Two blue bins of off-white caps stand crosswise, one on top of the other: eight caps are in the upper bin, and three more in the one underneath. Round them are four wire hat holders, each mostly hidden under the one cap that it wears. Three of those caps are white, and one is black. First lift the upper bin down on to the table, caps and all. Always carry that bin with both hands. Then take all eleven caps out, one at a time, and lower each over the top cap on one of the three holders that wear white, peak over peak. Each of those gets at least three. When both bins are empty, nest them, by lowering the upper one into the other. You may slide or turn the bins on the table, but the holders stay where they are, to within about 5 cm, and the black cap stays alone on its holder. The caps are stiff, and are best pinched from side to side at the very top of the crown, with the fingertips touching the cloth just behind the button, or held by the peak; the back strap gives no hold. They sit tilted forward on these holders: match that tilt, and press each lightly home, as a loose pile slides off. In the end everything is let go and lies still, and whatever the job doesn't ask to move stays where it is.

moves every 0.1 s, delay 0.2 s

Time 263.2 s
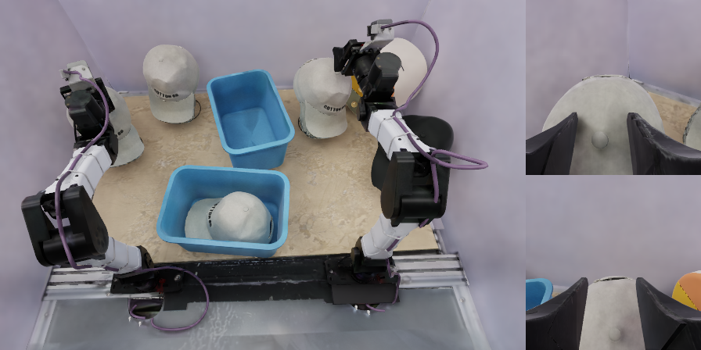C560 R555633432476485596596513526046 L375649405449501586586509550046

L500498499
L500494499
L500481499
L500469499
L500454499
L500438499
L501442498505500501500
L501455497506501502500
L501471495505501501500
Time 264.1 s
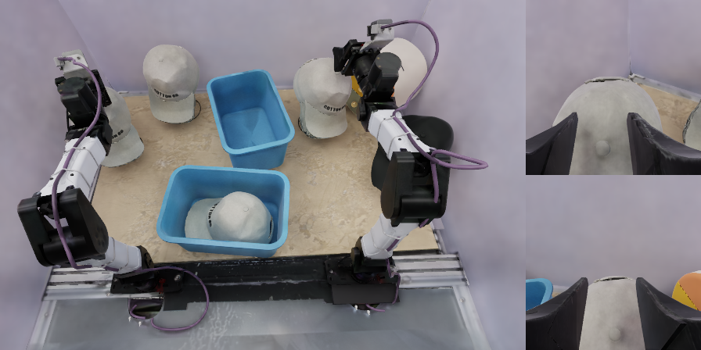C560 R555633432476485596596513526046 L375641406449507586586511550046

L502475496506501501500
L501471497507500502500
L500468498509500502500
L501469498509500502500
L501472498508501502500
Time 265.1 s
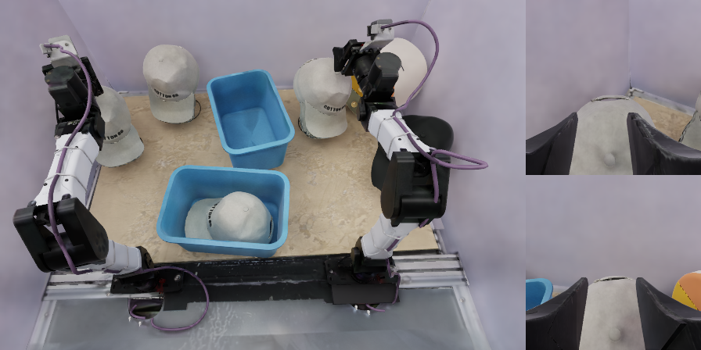C560 R555633432476485596596513526046 L375633404449502586586510551046

L499505502
L500506502
L500506501
L500506501
L500506502
L500506502
L500506501
L500504501
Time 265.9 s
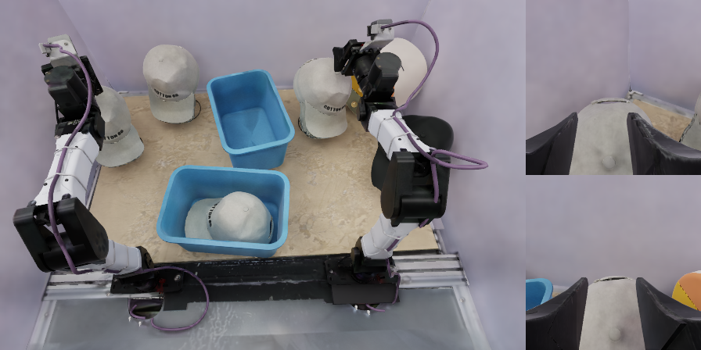C560 R555633432476485596596513526046 L375632405449501586586510551046

L500502500
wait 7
L504500497499503500500
L507498495498505501500
L519501487495512502500
L530504479493518503500
L540508472491523504500
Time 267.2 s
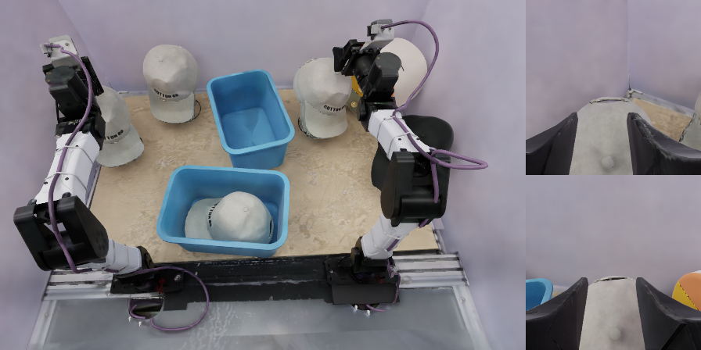C560 R555633432476485596596513526046 L375633405450502587586510550046

L544508470491526505500
L536509478492522504500
L537516480491523504500
L539521479489523504500
L533521481490520504500
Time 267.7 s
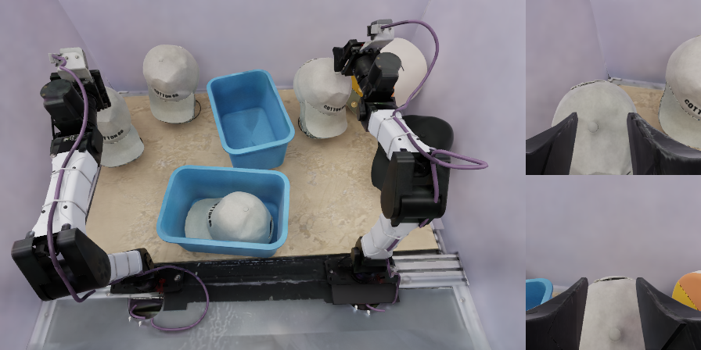C560 R555633432476485596596513526046 L387634396470506595595516529046

L536518477491521504500
L540517476491523504500
L535518479491520503500
L538518477491522503500
L541521475490524504500
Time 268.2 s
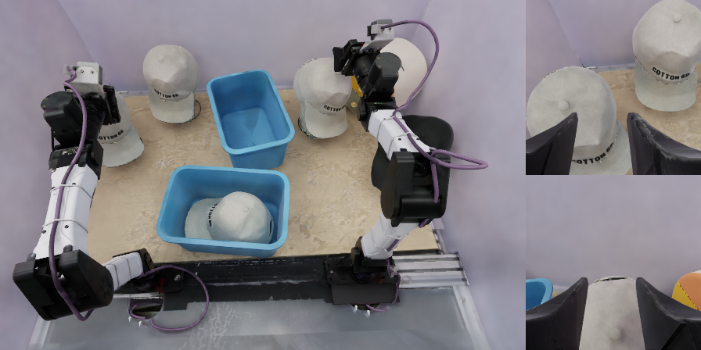C560 R555633432476485596596513526046 L397639390491514599598521506046

L537521477491521503500
L540521474491522503500
L543521473491524504500
L540520475491522503500
L542520473491523503500
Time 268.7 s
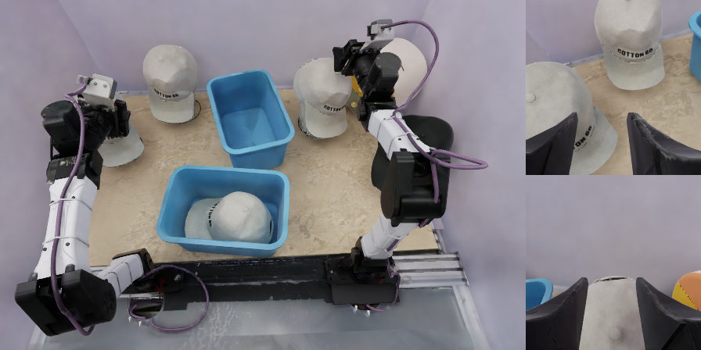C560 R555633432476485596596513526046 L407643383510521597596524485046

L543522471490523503500
L540521473490521503500
L542521470490523503500
L543522468490523503500
L539519469491521503500
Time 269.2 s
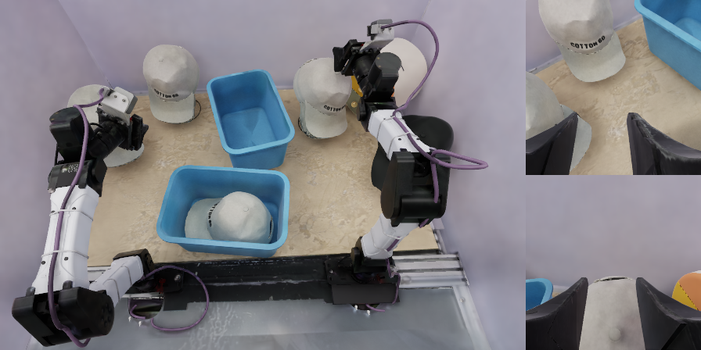C560 R555633432476485596596513526046 L420647376530529591589526462046

L541519467491522503500
L541520465490523503500
L538519468491521502500
L540518466491522502500
L540516464491522503500
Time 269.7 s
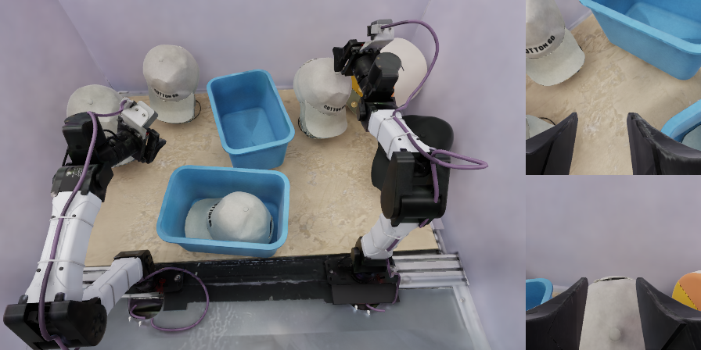C560 R555633432476485596596513526046 L434653367550538578575525439046

L538515465491521503500
L538515464491521503500
L538514464491521503500
L535511466492520502500
L536511466492520502500
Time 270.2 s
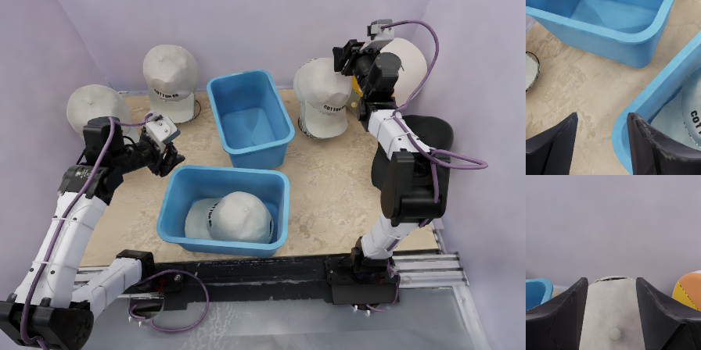C560 R555633432476485596596513526046 L446657359563545563561522424046

L535510466492520503500
L534508467492520503500
L534509467492520503500
L533507467493520503500
L531505469494518502500
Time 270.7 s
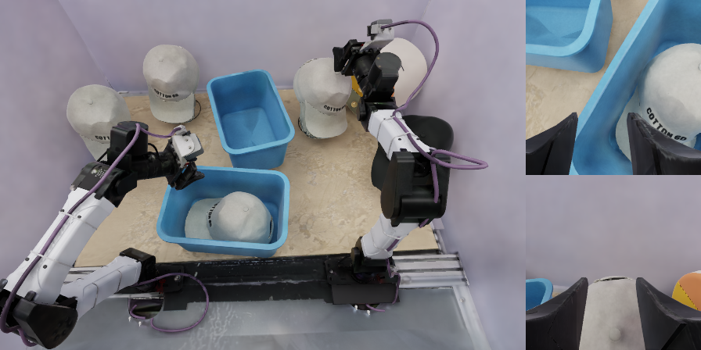C560 R555633432476485596596513526046 L460662349574552543540517410046

L531505468494519502500
L532506469494519502500
L529505471494518502500
L531508470493520502500
L531509470493520502500
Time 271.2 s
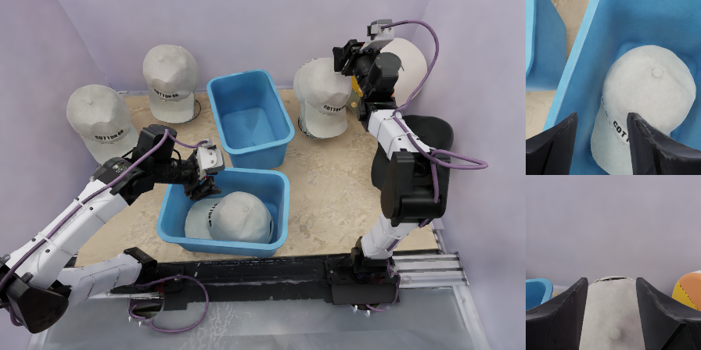C560 R555633432476485596596513526046 L473667340579558522519511402046

L529507471494519501500
L528512473494520500500
L526513478495519499500
L525514480496518498500
L520508483497515497500
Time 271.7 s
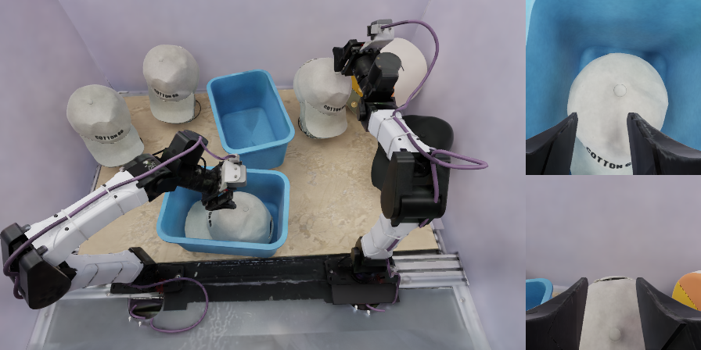C560 R555633432476485596596513526046 L483676332577564500498502400046

L515506486498511496500
L512507488498508496500
L511511487498506497500
L509513486497506498500
L507511487497505498500
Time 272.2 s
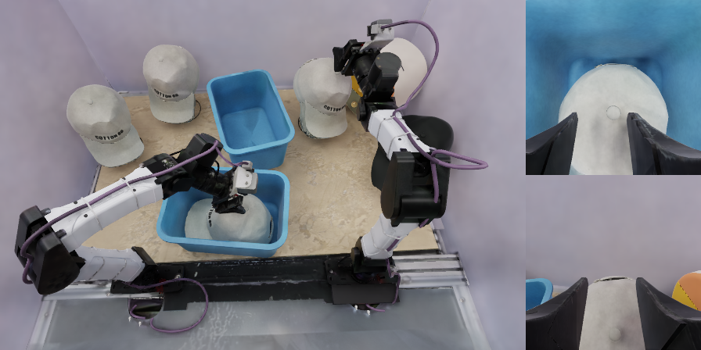C560 R555633432476485596596513526046 L488680331577563493490502401046

L507508490497504498500
L506509490497504498500
L506509489497504499500
L505510488496503499500
L503508488496503500500
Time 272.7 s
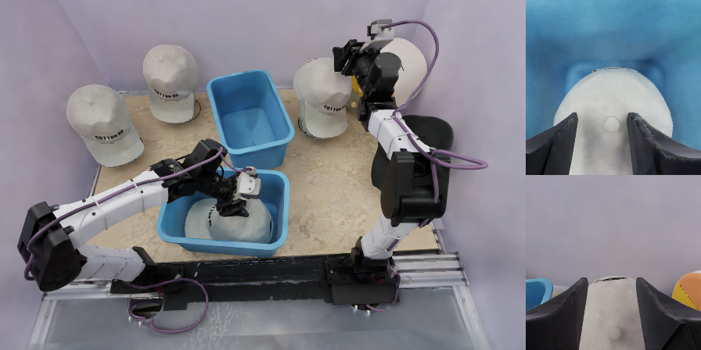C560 R555633432476485596596513526046 L491684330578562492487503401046

L502506489496502500500
L500505490496502501500
L500505490496502501500
L499505489496502501500
L499505489496502501500
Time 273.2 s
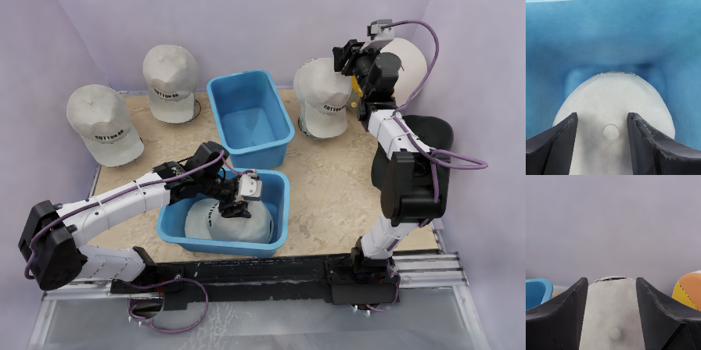C560 R555633432476485596596513526046 L492685330579561492487504401046

L499504490496502501500
L498503491496502501500
L498503492496502502500
L498503492496501502500
L498503493496501502500
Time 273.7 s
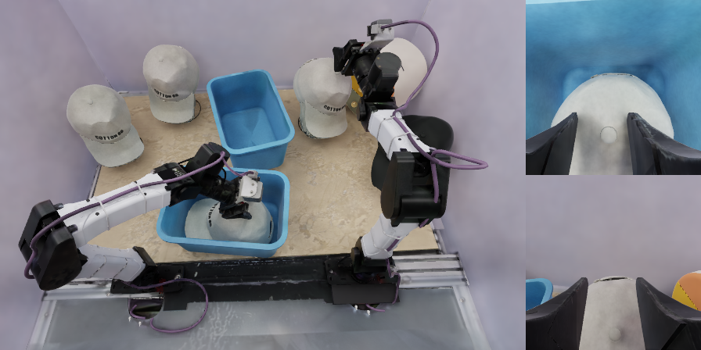C560 R555633432476485596596513526046 L492685330579561491486504401046

L497503493496501502500
L497503495497501502500
L497503496497501502500
L497503497
L497502498
L498502500
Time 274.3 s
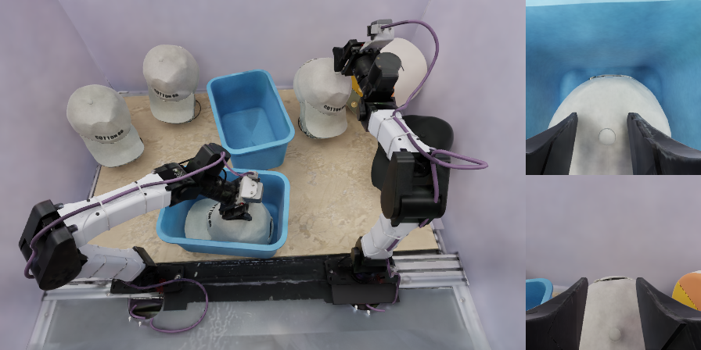C560 R555633432476485596596513526046 L492685328579560489485502401046

L498502500
L498502500
L498502500
L498502500
L498502500
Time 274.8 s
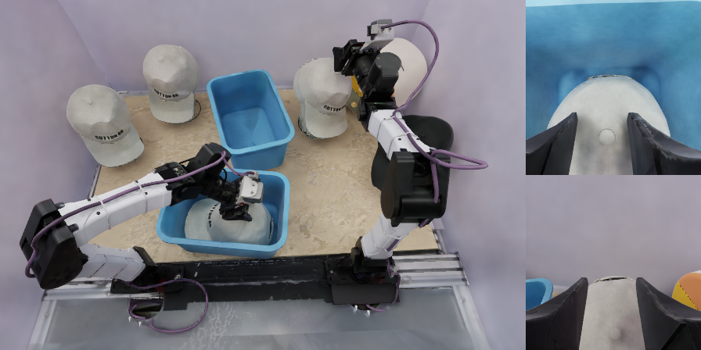C560 R555633432476485596596513526046 L492685328579561488484501401046

L498502500
L498502500
L498502500
L498502500
L498502498500499501460
L497502496500499501460
L497502495500499501467
L498502501502498500485
L498502501502498500485
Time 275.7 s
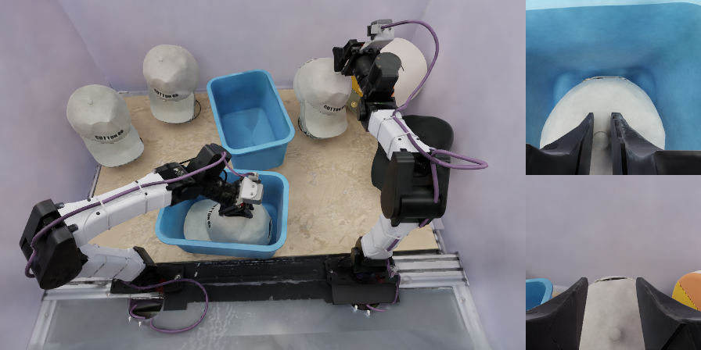C560 R555633432476485596596513526046 L492685326578561486483499401016

L498502502502498500485
L502498504
L506494505502498500490
L508482506502497500490
L511471507502497500490
L511456508502496499490
L511443508502496497490
L511431508503497495490
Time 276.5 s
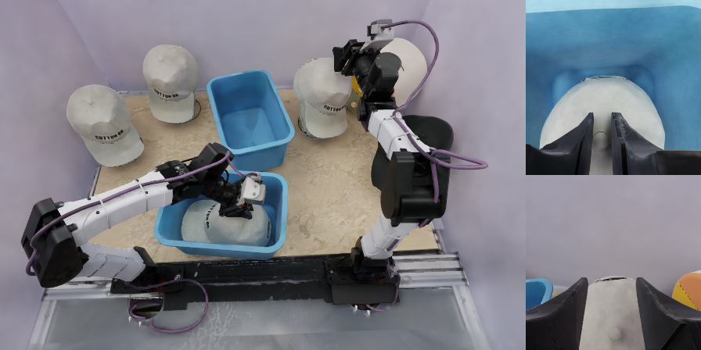C560 R555633432476485596596513526046 L492683326575565485483496401016

L512424508504498493490
L512421508504498493490
L512420508505498492490
L512419508505498492490
L511419507506499493490
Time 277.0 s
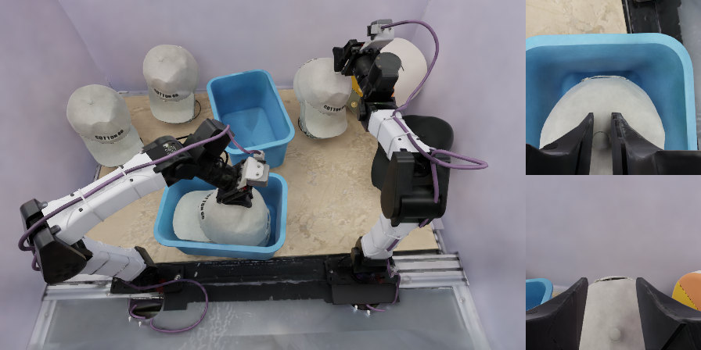C560 R555633432476485596596513526046 L493663326574566485486494401016

L509439507506499493490
L507461507506499493490
L505480506505499494490
L508482509506499493490
L512479512508499490490
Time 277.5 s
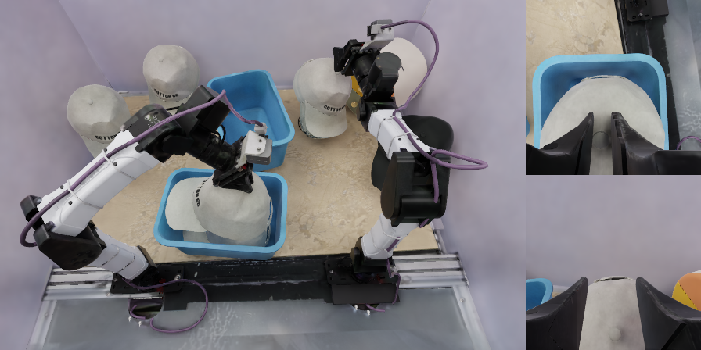C560 R555633432476485596596513526046 L493645325573566485486492401016

L514477513509499489490
L514476513509499488490
L514477513509499489490
L512482511508499490490
L509487509506499493490
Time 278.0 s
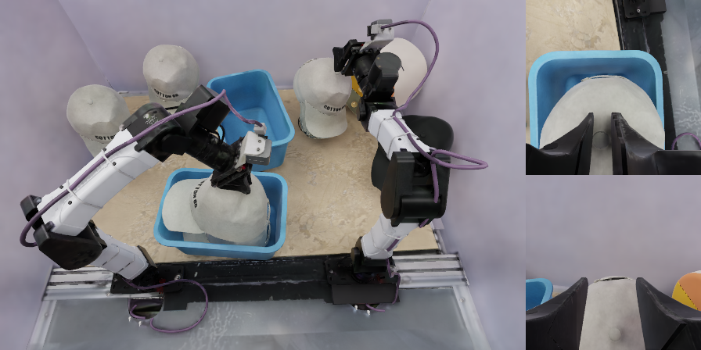C560 R555633432476485596596513526046 L493644325573566485486492401016

L507491506504499495490
L504494503503500496490
L501495501502500498490
L500497500
hold
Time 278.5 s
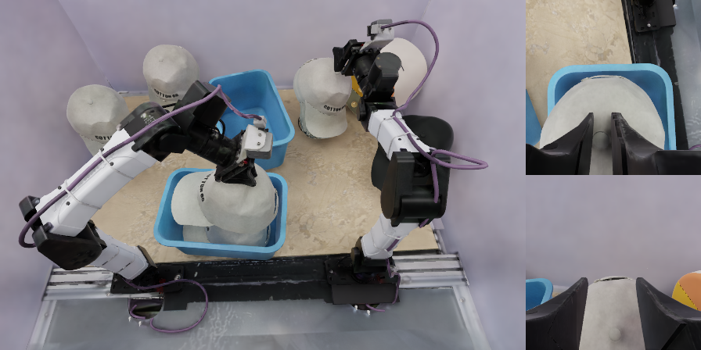C560 R555633432476485596596513526046 L496641328578562489487499401016

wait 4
L499502500
L499502499
L499503499
L499503499
L498498501500498500490
L497493503501495499490
L489484513502489495490
L481474522503483492490
L475469530504481489490
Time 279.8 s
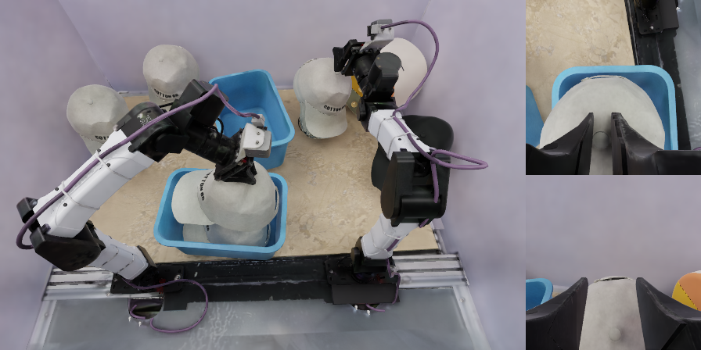C560 R555633432476485596596513526046 L496640329578562491489500401016

L471470536505479488490
L475476535504482489490
L477482535503484490490
L477487536502485491490
L476488537501486490490
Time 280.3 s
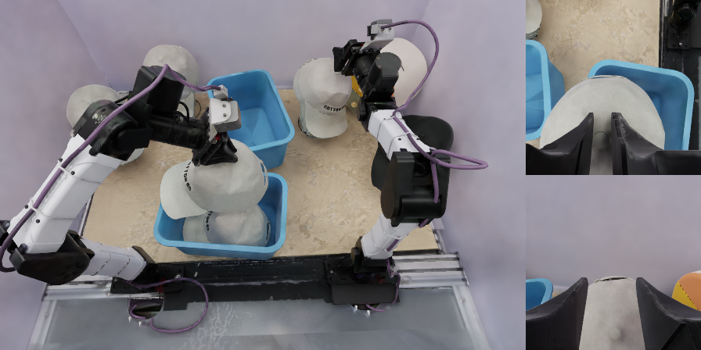C560 R555633432476485596596513526046 L484628340584551516515507401016

L476487535501487489490
L477485534502488489490
L477484532502489488490
L485488523502493490490
L484489524502493490490
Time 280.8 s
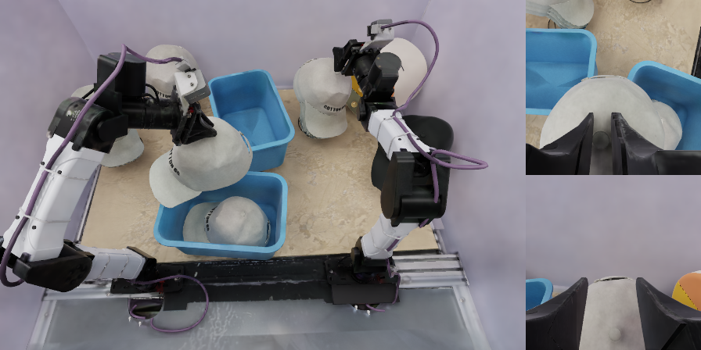C560 R555633432476485596596513526046 L472624354583543536537507407016

L483488526502492490490
L477486533503490489490
L482489527503492491490
L484490527503492491490
L483491529503492491490
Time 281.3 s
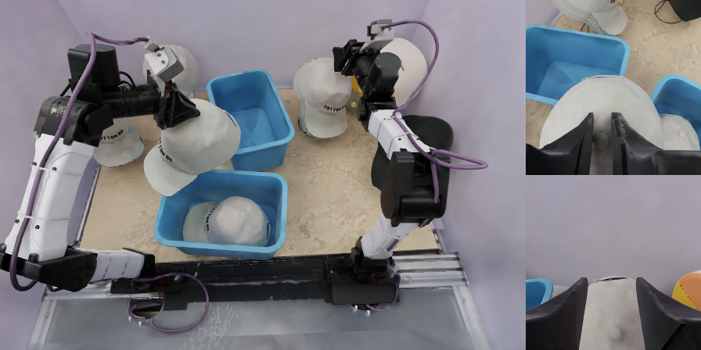C560 R555633432476485596596513526046 L462619365580534550551506414016

L476490536503489491490
L481492531503491492490
L482494533503491492490
L481495535503491492490
L475495542503488492490
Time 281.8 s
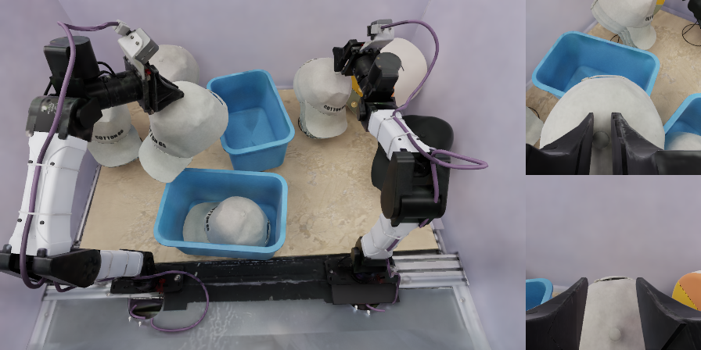C560 R555633432476485596596513526046 L454615373575526561562505422016

L480497536502490494490
L480499537503490494490
L478498538504488494490
L471496544506484494490
L475499538504486496490
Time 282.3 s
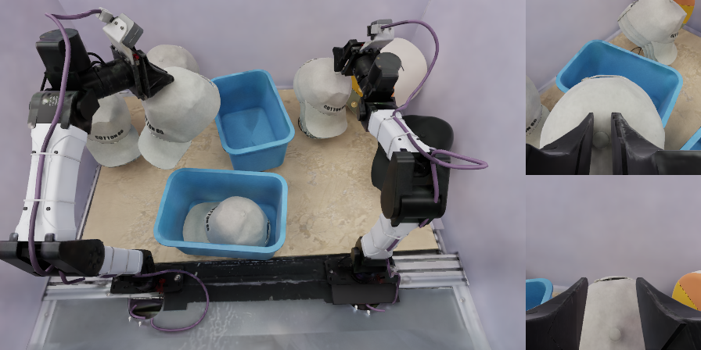C560 R555633432476485596596513526046 L446613384568520570571503430016

L475502541505485497490
L474503543505484497490
L470503548507482497490
L467507551507479498490
L467511553507478499490
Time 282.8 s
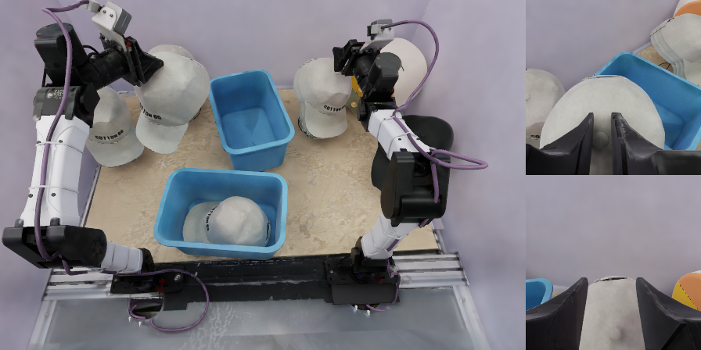C560 R555633432476485596596513526046 L437612397556513582582503444016

L469511550508479500490
L471512549509479500490
L473514549509479500490
L475514548510479500490
L478518548510479499490
